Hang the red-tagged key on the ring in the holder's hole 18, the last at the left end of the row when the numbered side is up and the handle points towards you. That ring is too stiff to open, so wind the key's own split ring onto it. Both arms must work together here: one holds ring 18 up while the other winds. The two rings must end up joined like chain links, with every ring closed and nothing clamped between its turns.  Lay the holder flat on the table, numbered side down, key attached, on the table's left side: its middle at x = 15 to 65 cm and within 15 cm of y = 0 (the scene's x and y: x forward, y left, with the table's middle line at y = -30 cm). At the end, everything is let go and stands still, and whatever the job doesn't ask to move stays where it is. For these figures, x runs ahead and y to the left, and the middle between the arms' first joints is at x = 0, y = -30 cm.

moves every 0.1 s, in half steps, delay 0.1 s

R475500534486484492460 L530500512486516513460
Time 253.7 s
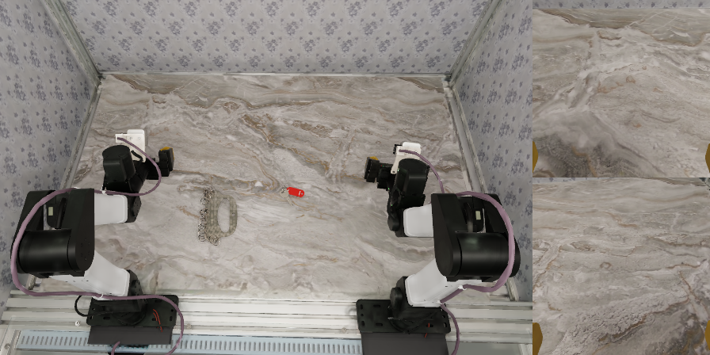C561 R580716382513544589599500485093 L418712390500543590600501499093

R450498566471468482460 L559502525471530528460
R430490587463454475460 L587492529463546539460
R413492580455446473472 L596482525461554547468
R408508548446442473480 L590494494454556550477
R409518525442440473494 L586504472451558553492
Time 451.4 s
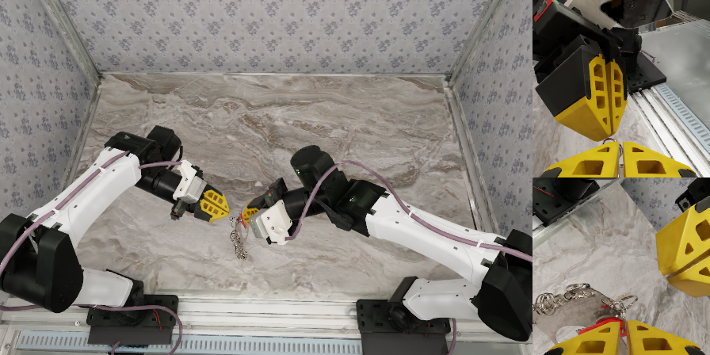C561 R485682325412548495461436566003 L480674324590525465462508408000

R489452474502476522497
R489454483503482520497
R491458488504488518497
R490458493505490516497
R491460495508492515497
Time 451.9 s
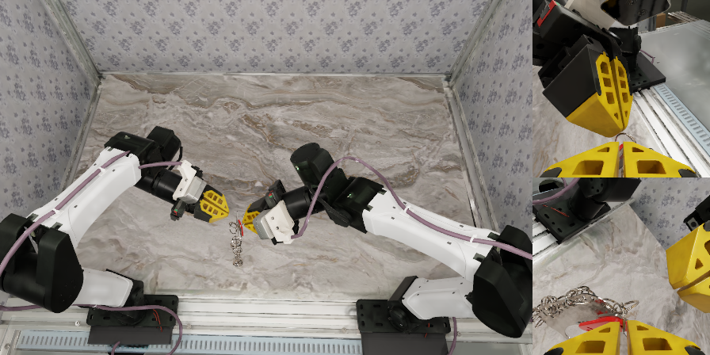C561 R485681322411544485458437565003 L480674324590525465462507408000

R494466499507494513497
R495470502506496510497
R496476503505500507497
R496482503504500505497
R500492500
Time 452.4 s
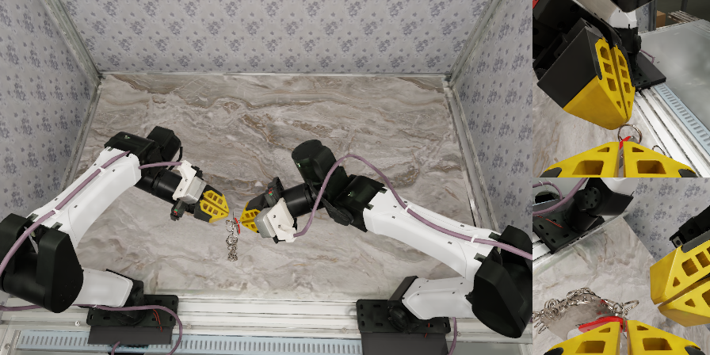C561 R484677322410539483459433562003 L480674324590525465462508408000

R500496500
hold
hold
hold
hold
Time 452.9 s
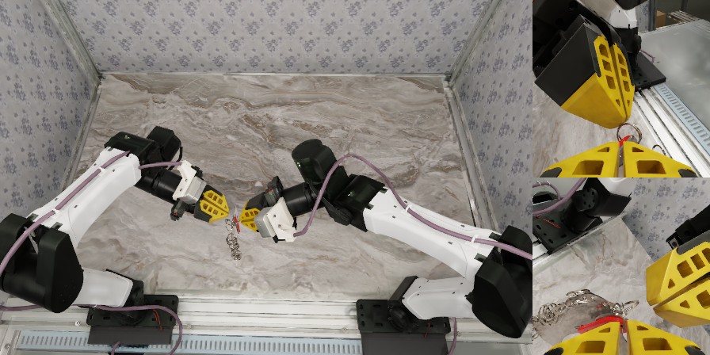C561 R484677322409539483460433562003 L480674324590525465462508408000

hold
hold
hold
hold
hold
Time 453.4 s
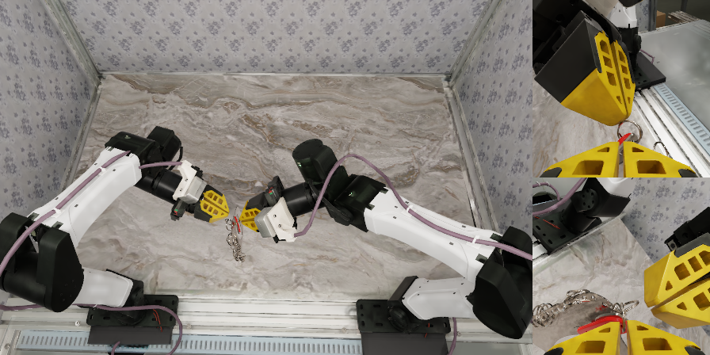C561 R484676322409539483460433562003 L480674324590525465462507408000

hold
hold
hold
hold
hold
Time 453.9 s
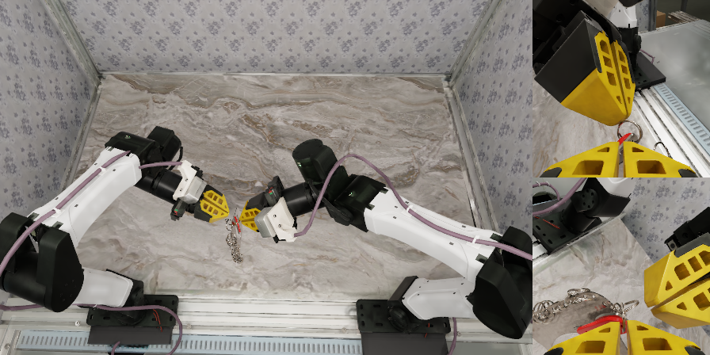C561 R484676322409539483460433562003 L480674324590525465462507408000

hold
hold
hold
hold
hold
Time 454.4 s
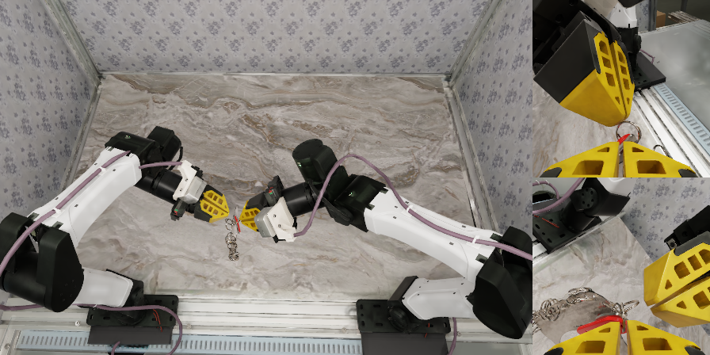C561 R484676322409539484460432562003 L480674324590525465462507408000

hold
hold
hold
hold
hold
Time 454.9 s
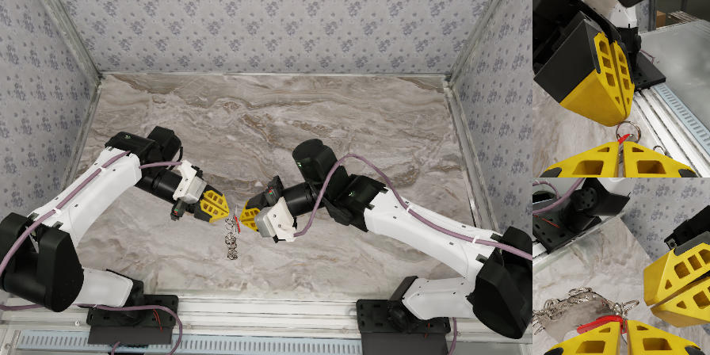C561 R484676322409539484460432562003 L480674324590525465462507408000

hold
hold
hold
hold
hold
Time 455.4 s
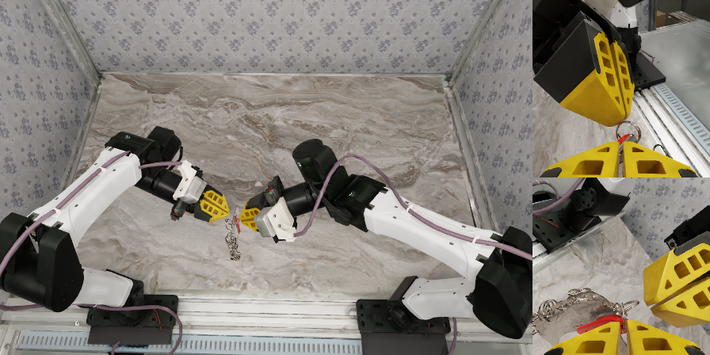C561 R484676322409539484460432562003 L480674324590525465462507408000

hold
hold
hold
hold
hold
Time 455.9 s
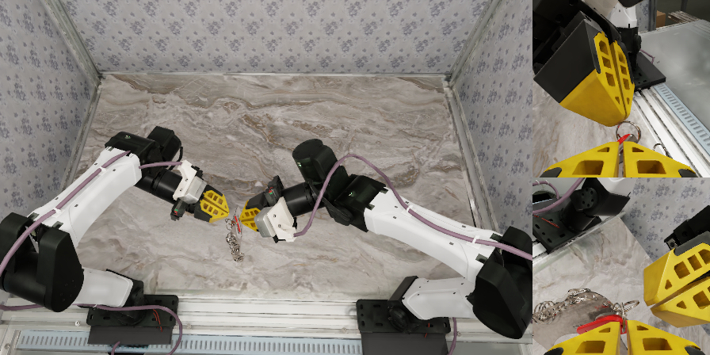C561 R484676322409539484460432562003 L480674324590525465462507408000

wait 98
L497498501500500500518
L493496501500500500518
L489494499500500500514
L486494492
L488494489
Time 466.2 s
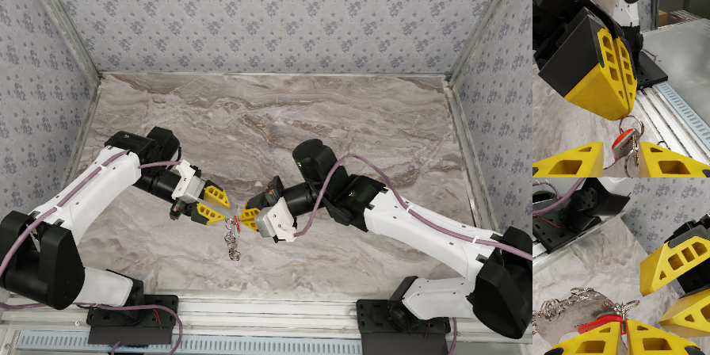C561 R484676322409539484460433562003 L479675325591525466463508408018

L489496487
L491500491
L493506492
L495506493
L496504491
